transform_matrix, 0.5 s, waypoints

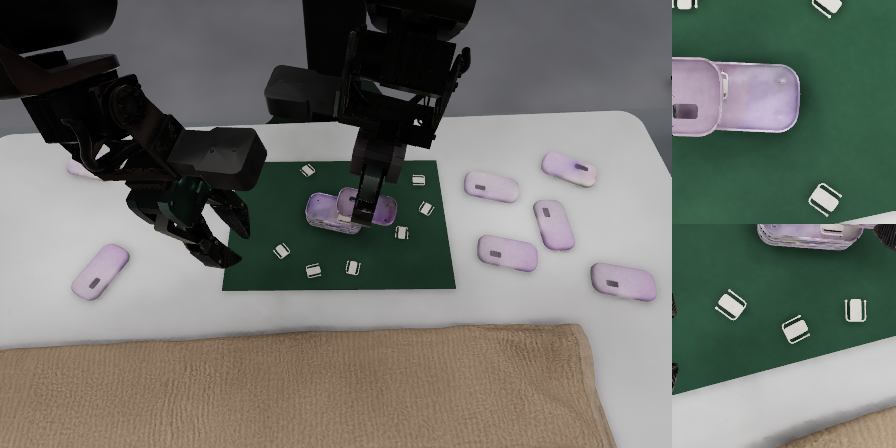R 484 -148 70, 6 29 -96, 96 -27 -2, 29. L 421 29 61, -2 -6 -100, -96 27 0, 47. Camera 715 -23 559, -47 1 -88, 4 100 -1
right matrix: 0.259 0.964 0.059 0.484 0.921 -0.265 0.285 -0.148 0.291 -0.019 -0.957 0.070; gripper: 0.029
left matrix: -0.270 -0.963 -0.020 0.421 -0.960 0.271 -0.064 0.029 0.067 0.002 -0.998 0.061; gripper: 0.047

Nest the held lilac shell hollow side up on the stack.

right matrix: 0.258 0.964 0.065 0.488 0.935 -0.266 0.236 -0.150 0.245 0.000 -0.970 0.060
left matrix: -0.286 -0.958 0.001 0.423 -0.958 0.286 0.005 0.029 -0.005 0.000 -1.000 0.053; gripper: 0.036
